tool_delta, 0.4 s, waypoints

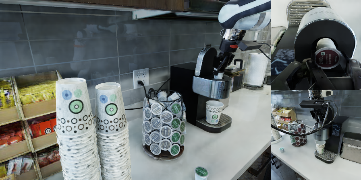R 419 189 800, -12 97 19, -84 0 -54, 47. Camera 514, -1 32 95, 100 4 0

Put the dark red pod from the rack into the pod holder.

R500498517500500500490
